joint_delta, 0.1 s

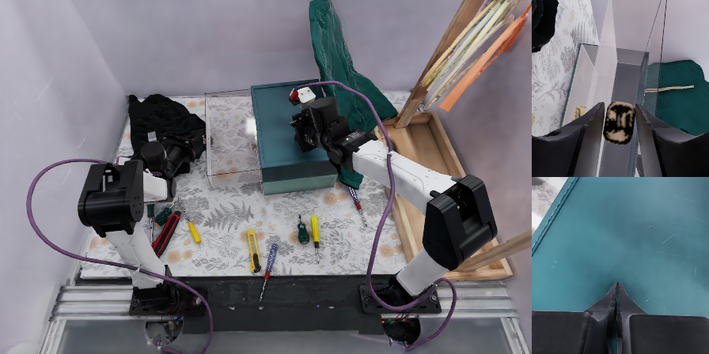R joints 32 95 73 -9 0 0, 413 -52 183, 73 44 -53, 53 -85 2, 0. L joints 5 110 41 60 25 -90, 471 241 123, 93 -35 -14, 16 2 99, 30. Camera -129 21 853, 52 2 -85, -1 -100 -3

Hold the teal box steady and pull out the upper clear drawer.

R501511492462495503500 L509493489500494499470
